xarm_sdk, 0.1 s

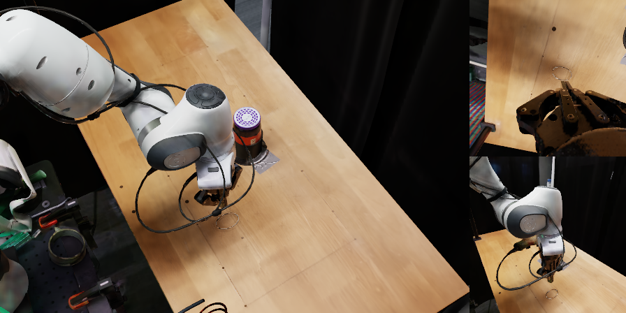R 519 -53 96, 2 -9 -100, 93 37 -1, 0. Camera 295 -613 1157, 24 51 -83, 90 -43 -1
arm.set_servo_cartesian([518.5, -52.8, 96.4, -179.3, 5.2, 111.5])
arm.set_gripper_position(0)

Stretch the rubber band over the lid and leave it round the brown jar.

arm.set_servo_cartesian([529.7, -57.5, 54.9, -179.9, -0.3, 109.9])
